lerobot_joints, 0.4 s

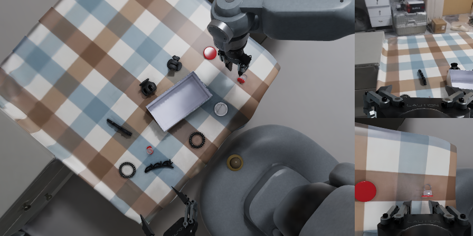R joints -23 58 -31 68 154 23 82, 366 -206 54, -31 4 -95, -95 -10 31, 34. L joints 110 -69 -27 -124 -14 13 -7, 311 214 221, 83 -10 -55, -14 -99 -2, 101. Camera 373 57 952, 4 -4 -100, -76 -65 0
{"right_j1.pos": -23.1, "right_j2.pos": 58.0, "right_j3.pos": -31.2, "right_j4.pos": 68.0, "right_j5.pos": 153.5, "right_j6.pos": 22.8, "right_j7.pos": 82.1, "right_grip.pos": 33, "left_j1.pos": 109.7, "left_j2.pos": -69.5, "left_j3.pos": -27.0, "left_j4.pos": -124.1, "left_j5.pos": -14.0, "left_j6.pos": 13.2, "left_j7.pos": -7.4, "left_grip.pos": 100}

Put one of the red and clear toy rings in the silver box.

{"right_j1.pos": -24.6, "right_j2.pos": 56.7, "right_j3.pos": -30.7, "right_j4.pos": 68.4, "right_j5.pos": 154.4, "right_j6.pos": 23.3, "right_j7.pos": 82.5, "right_grip.pos": 32, "left_j1.pos": 109.7, "left_j2.pos": -69.5, "left_j3.pos": -27.0, "left_j4.pos": -124.1, "left_j5.pos": -14.0, "left_j6.pos": 13.2, "left_j7.pos": -7.4, "left_grip.pos": 100}
